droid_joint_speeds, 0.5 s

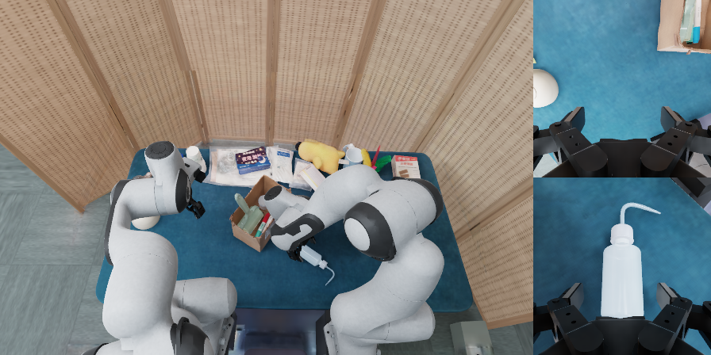R joints 0 15 34 -148 -25 128 135, 266 -94 42, -27 -43 -86, -85 53 0, 80. L joints 10 -44 4 -161 3 117 -7, 297 327 276, -1 0 -100, -44 -90 0, 85. Camera -145 39 1226, 52 3 -85, 7 -100 1

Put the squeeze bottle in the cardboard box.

[0.01, -0.01, -0.01, 0.00, 0.01, 0.00, -0.02, 0.53, 0.00, 0.00, 0.00, 0.00, 0.00, 0.00, 0.00, 0.00]
